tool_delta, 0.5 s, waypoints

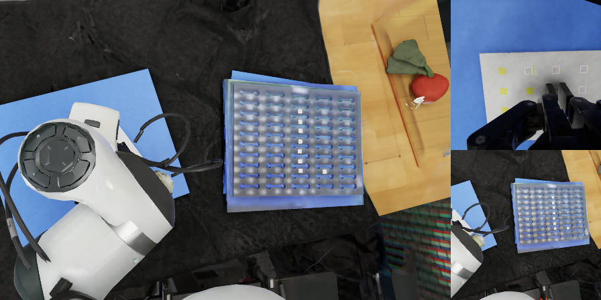R -63 687 12, 1 100 0, -80 0 -60, 6. Camera 720, 26 96 8, 97 -26 0

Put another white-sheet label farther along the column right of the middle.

R560413438499500517495
